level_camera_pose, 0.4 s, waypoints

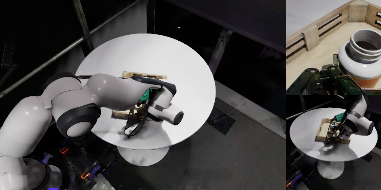R -20 950 635, -52 47 71, 81 3 58, 55. Camera 1017, 0 84 55, 100 0 0
R495738409448547571581503558055

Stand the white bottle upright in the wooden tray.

R499739410450545574583501556015
